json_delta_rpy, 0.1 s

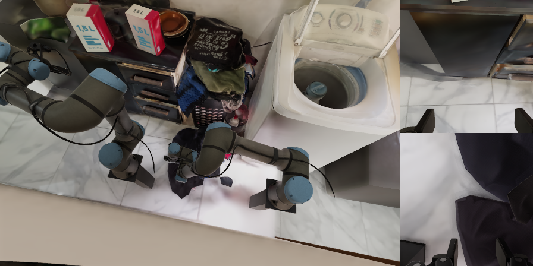R 172 252 215, 0 14 -99, 11 -98 -14, 45. L 374 826 866, 48 -1 -88, -2 -100 1, 88. Camera -210 -33 1681, 41 8 -91, 18 -98 0

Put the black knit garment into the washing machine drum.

{"right": {"position": {"x": -0.7, "y": -3.3, "z": -8.5}, "rotation": {"roll": 0.1, "pitch": 0.3, "yaw": 0.2}, "grip": 0.51}}
